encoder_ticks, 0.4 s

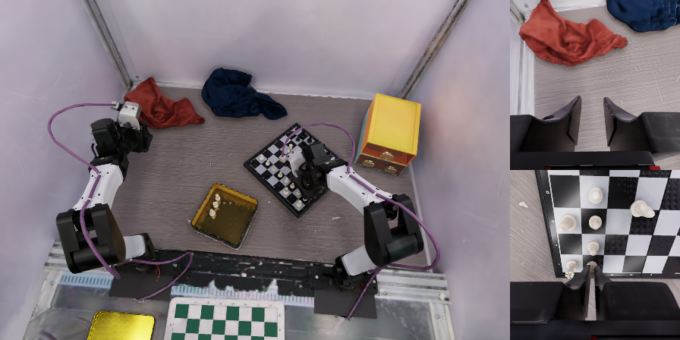R joints 23 86 50 -35 -8 -23, 259 -178 47, 25 27 -93, 75 -66 1, 7. L joints 18 71 42 3 24 12, 372 362 166, 90 -13 -41, -15 -99 0, 32. Camera -195 -34 991, 49 3 -87, 8 -100 1
2314,3026,2621,1652,1956,1783,7,2253,2859,2525,2081,2320,2186,32

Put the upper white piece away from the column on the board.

2314,3022,2626,1645,1959,1789,24,2253,2859,2525,2081,2320,2186,32
